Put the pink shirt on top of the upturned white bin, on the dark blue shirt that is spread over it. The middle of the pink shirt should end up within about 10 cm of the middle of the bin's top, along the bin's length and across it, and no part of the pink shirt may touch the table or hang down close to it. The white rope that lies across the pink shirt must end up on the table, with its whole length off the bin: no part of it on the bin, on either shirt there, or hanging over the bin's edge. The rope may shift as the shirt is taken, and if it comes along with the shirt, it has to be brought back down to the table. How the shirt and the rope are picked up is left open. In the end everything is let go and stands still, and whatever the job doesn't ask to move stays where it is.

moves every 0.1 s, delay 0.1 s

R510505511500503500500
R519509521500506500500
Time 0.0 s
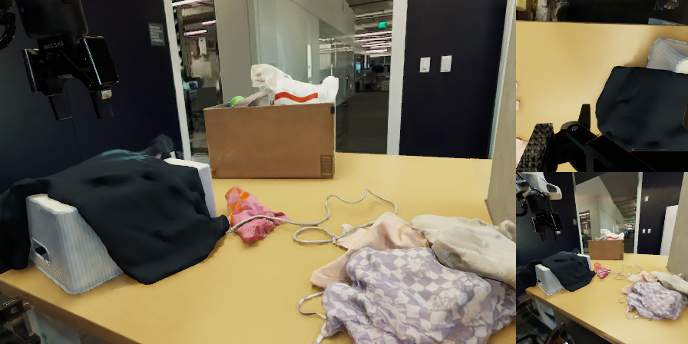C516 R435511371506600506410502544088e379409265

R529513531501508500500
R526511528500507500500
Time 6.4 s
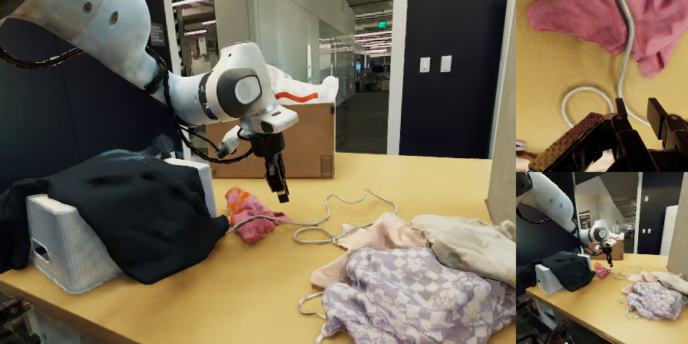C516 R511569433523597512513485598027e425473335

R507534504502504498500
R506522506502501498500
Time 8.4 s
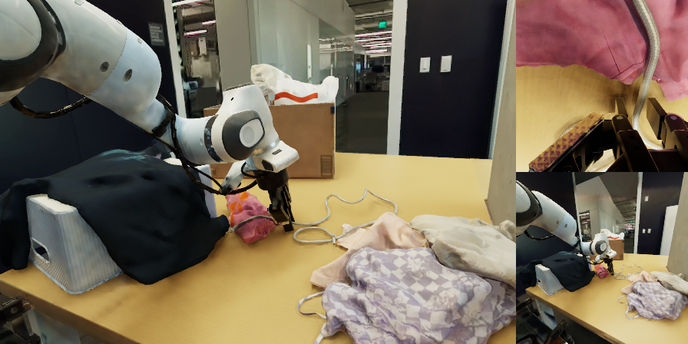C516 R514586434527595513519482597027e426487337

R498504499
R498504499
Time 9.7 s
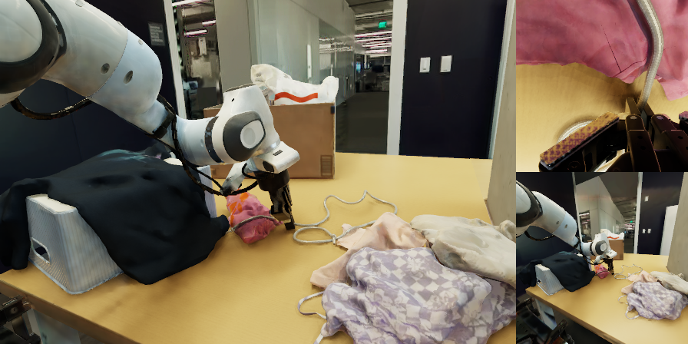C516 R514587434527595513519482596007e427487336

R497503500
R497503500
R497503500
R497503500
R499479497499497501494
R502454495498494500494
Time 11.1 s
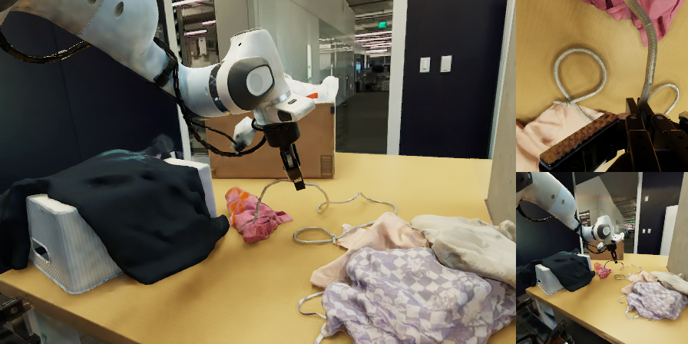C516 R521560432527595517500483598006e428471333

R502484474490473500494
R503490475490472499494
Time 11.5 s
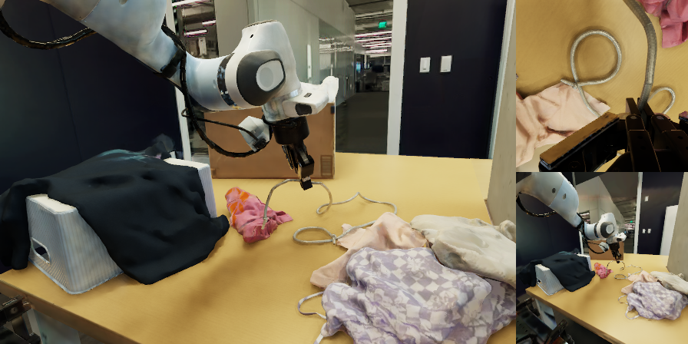C516 R524560427523596518475488596006e431469330

R503503479491472498494
R502514482492476498494
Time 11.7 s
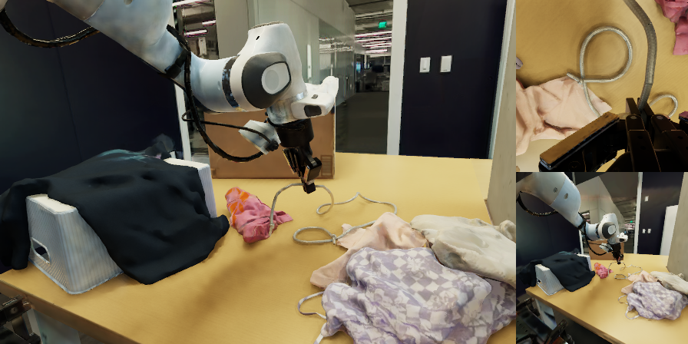C516 R525561425521596518463491592006e433469328

R502525486493480498494
R503531489495484498494
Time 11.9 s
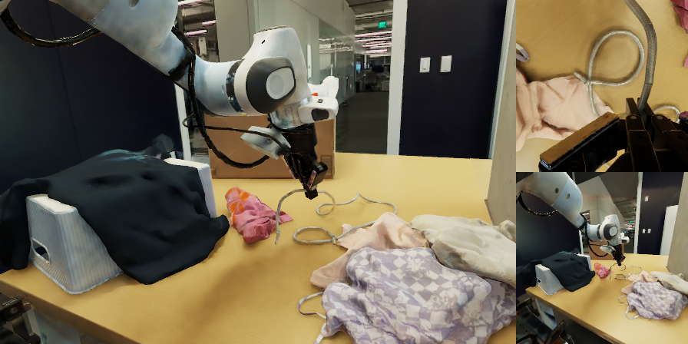C516 R526565422519597517453494588006e434469327

R503525494496488497494
R504521497497490497494
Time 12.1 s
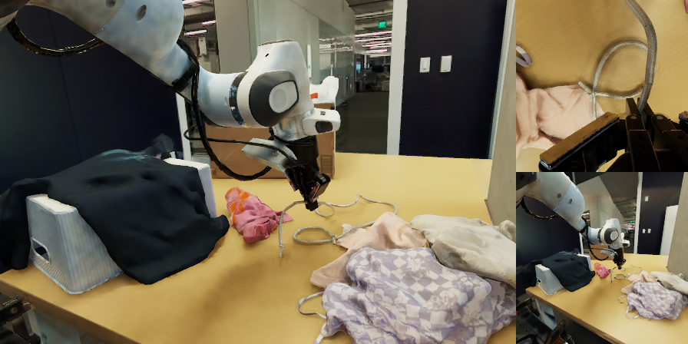C516 R525571420518597516447495585006e435472327

R505514499497491497494
R506509501498492497494
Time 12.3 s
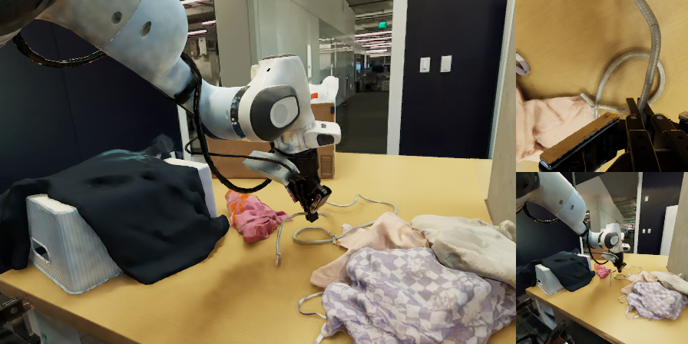C516 R525577419517597516444496583006e436475327

R507506502498493496494
R508503502499493496494
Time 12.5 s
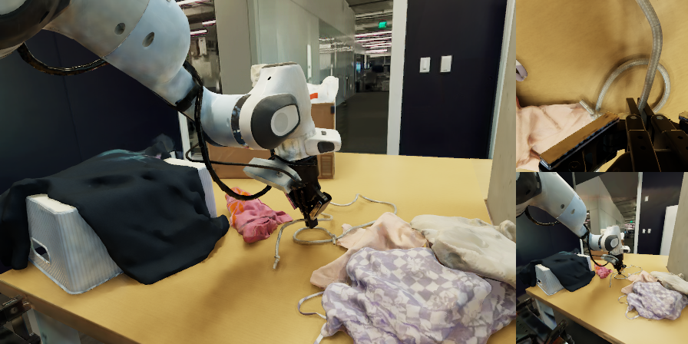C516 R525580419517597515442497582006e436477327

R507501502499494497494
R507499502499494497494
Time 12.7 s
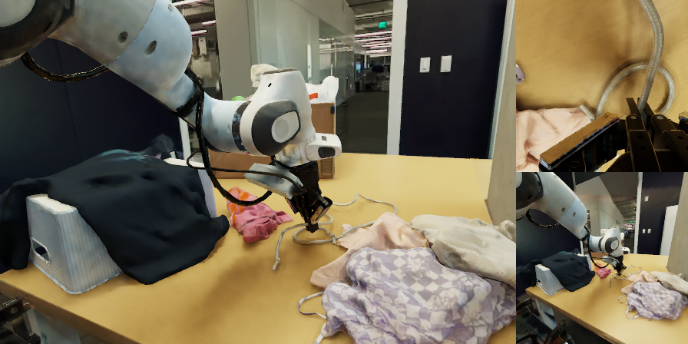C516 R525583419517597516441497580006e437479327

R507498502498495497494
R507497503498495497494
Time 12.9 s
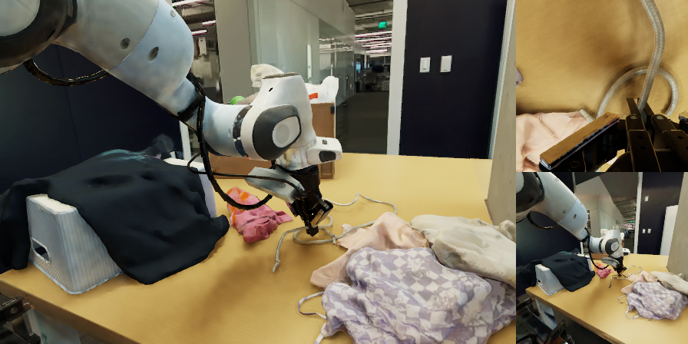C516 R525584418517597516440497580006e437480327

R506498503498495497494
R506495502499495497494
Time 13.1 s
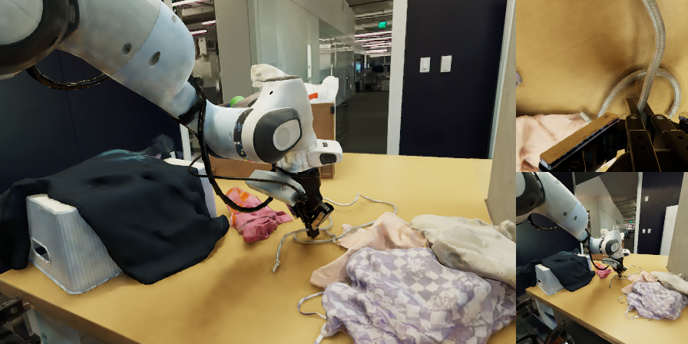C516 R526586419517597516439498579006e437481328

R506493502499496497494
R505491502499496497494
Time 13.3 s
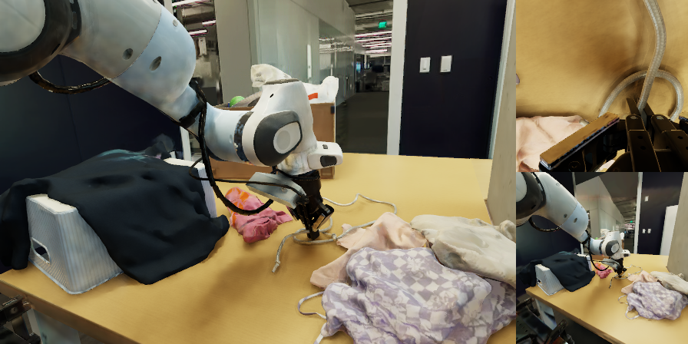C516 R526586419517597516438498579006e437482328

R504491501498496498494
R504491501498497498494
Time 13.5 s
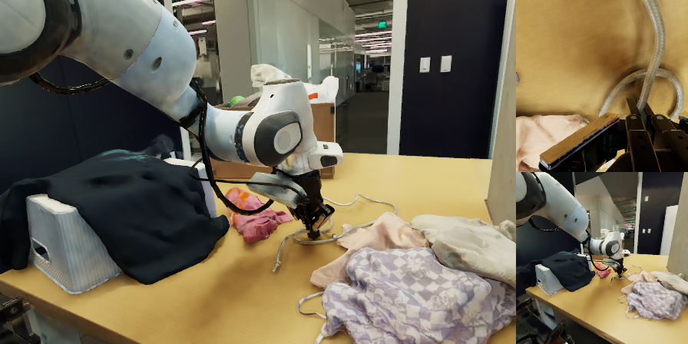C516 R526586419517597516438498579006e437482327

R504491501498497498494
R503491501498497498494
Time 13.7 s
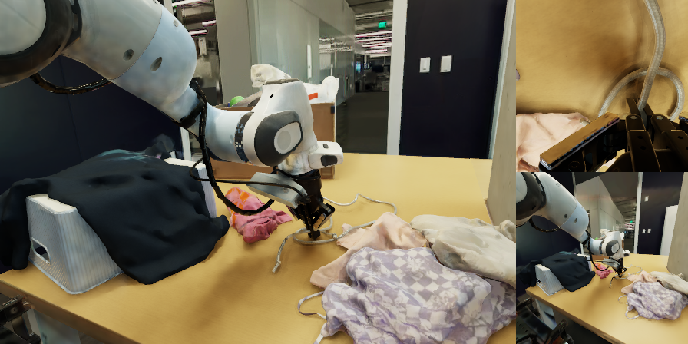C516 R527586419518597516437499578006e437482327

R502493500
R500495499
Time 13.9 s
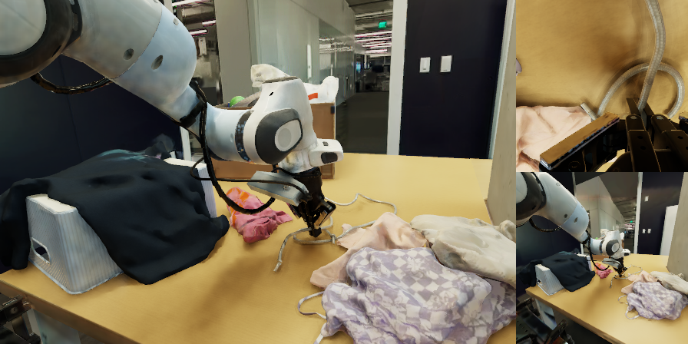C516 R527585419519597516436500577006e437482327

R499497498
R499499498
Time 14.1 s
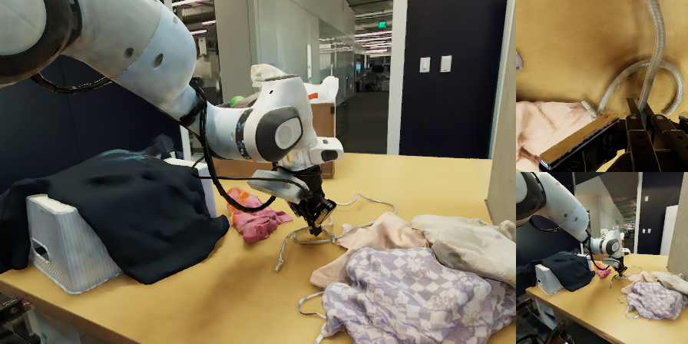C516 R527584419519597516436500577006e437482327

R499499498
hold
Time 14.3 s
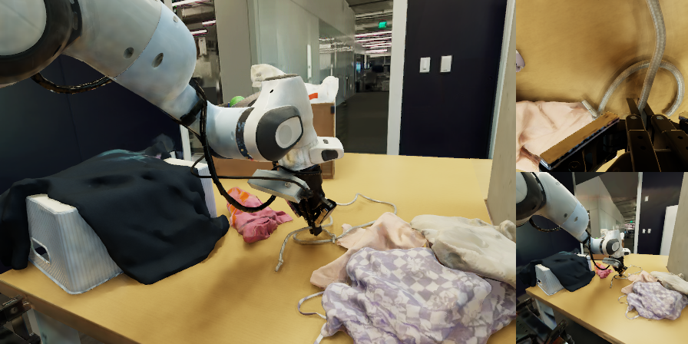C516 R527584419519597515436501577006e437482327

hold
hold
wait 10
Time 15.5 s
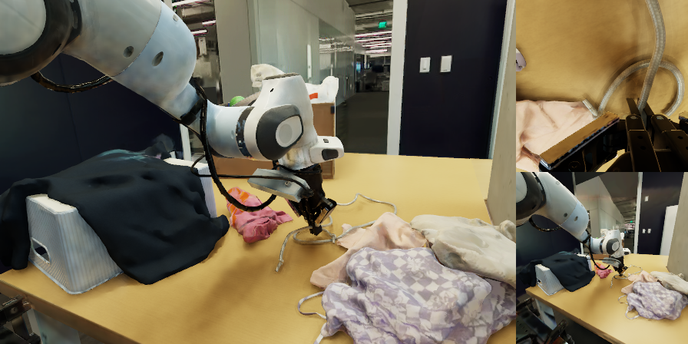C516 R527584419519597515436501577006e437482327

R499501499500501500525
R499501499500501500525
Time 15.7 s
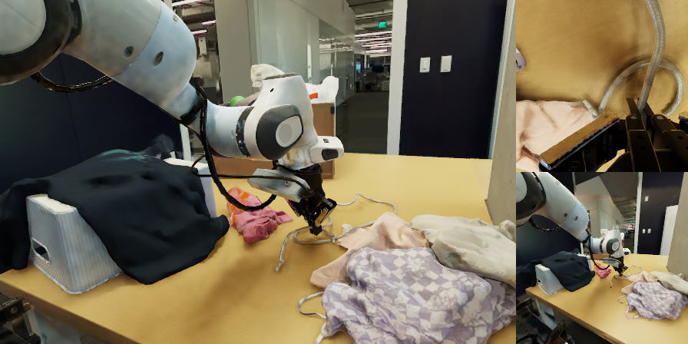C516 R527584419519597515436501577007e437482327

R499501499500501500524
R499500500500501500515
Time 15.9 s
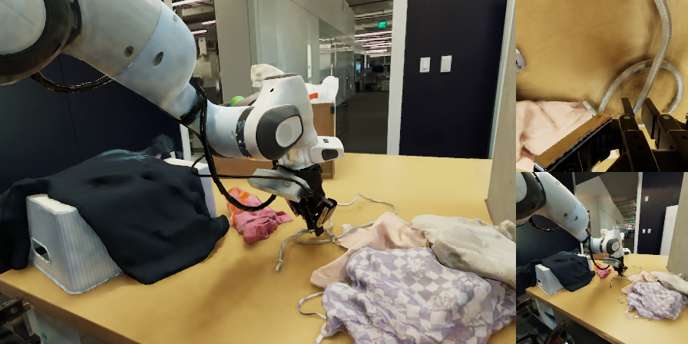C516 R527584419519597515436501577021e437482327

R499500500500501500506
hold
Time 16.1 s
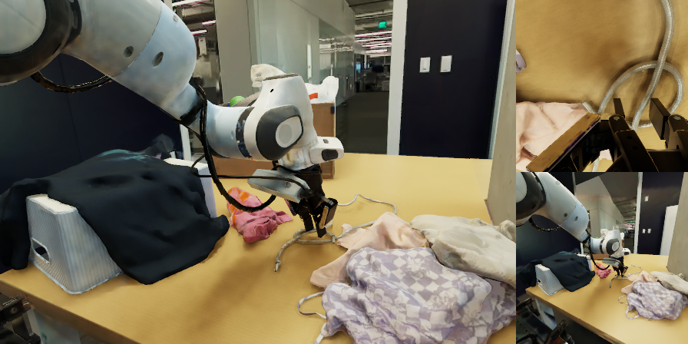C516 R527584419519597515436501577032e437482327

hold
hold
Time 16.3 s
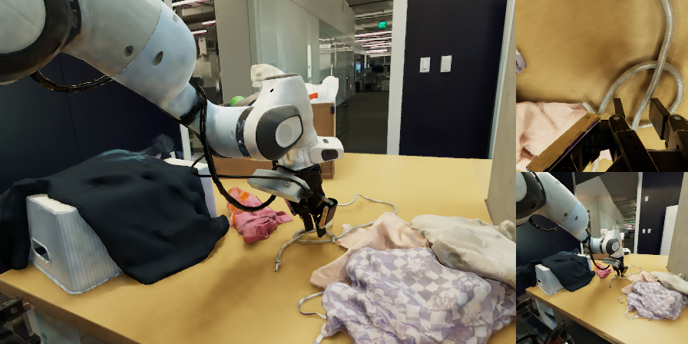C516 R527584419519597515436501577032e437482327

hold
hold
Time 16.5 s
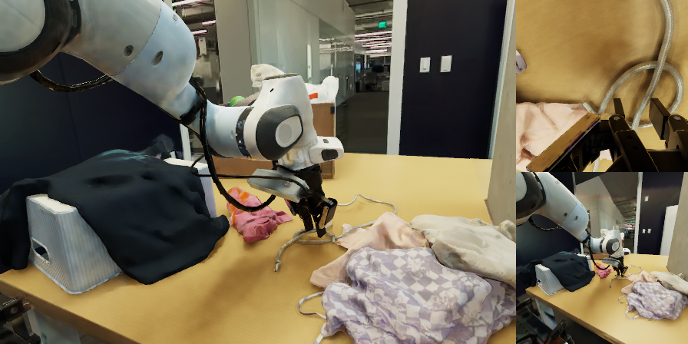C516 R527584419519597515436500577032e437482327

hold
hold
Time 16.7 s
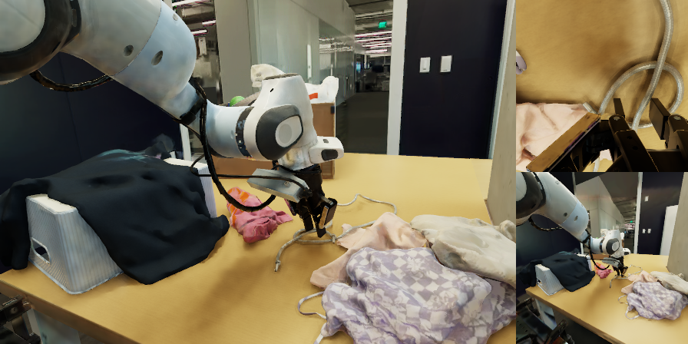C516 R527584419519597515436500577032e437482327

R491481501499492501512
R483463500497485502512
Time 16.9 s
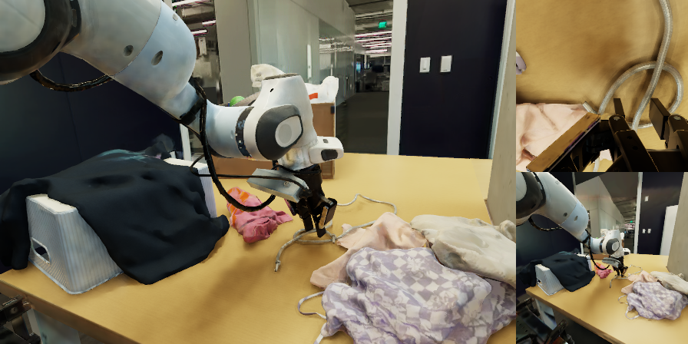C516 R527584419519597515436500577032e437481327

R472456500495478502520
R463456496493475503511
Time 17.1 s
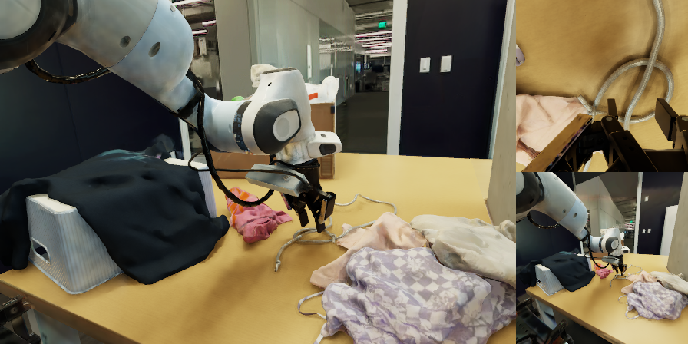C516 R525579420517597515431501573043e437478327

R455469493492473504518
R450482491492472504509
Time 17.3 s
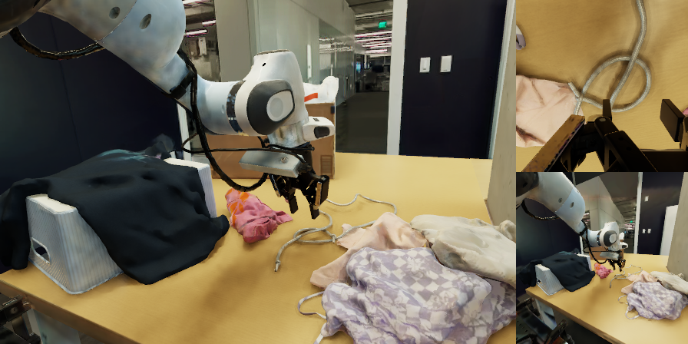C516 R520572421515598515423502564053e435471327

R463493491494479503508
R464499491495480502509
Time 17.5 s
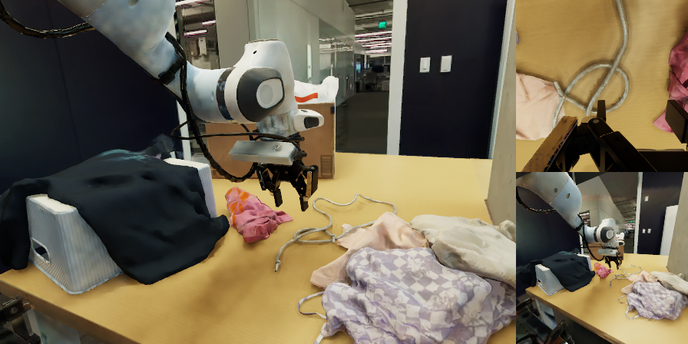C516 R513569421511599513416502554062e434465326

R462501491495479502508
R470500492496482501507
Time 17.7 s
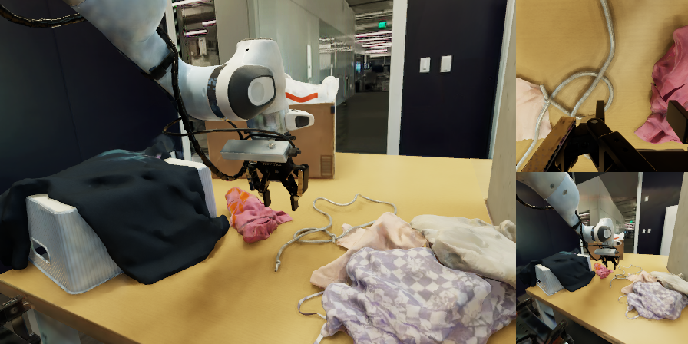C516 R507570421508599511412502547067e433462325

R468500494495481501508
R467500495495478501508
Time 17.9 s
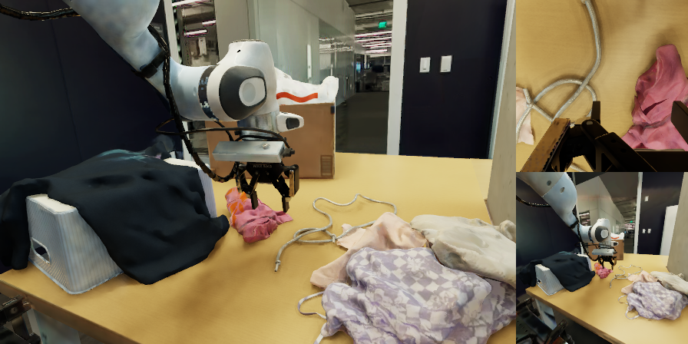C516 R501570420506599510408502539071e432459325

R472514496495478502508
R480524497496481502500
